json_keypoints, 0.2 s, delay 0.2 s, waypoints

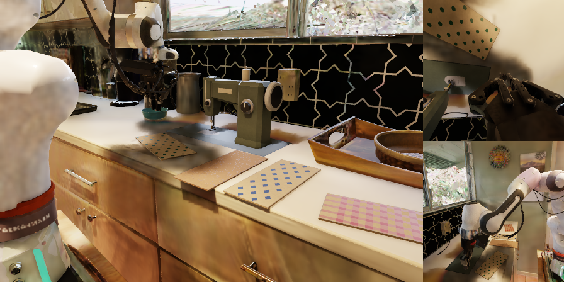R 521 375 91, 12 11 -99, -26 96 8, 20. Camera -74 -563 293, 65 70 -29, 73 -68 0
{"arm": {"points": [506.2, 360.9, 209.7, 525.7, 355.6, 89.8, 515.5, 393.7, 92.9]}}

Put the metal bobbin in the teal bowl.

{"arm": {"points": [543.8, 419.3, 209.4, 563.3, 422.9, 90.6, 558.4, 442.6, 92.1]}}
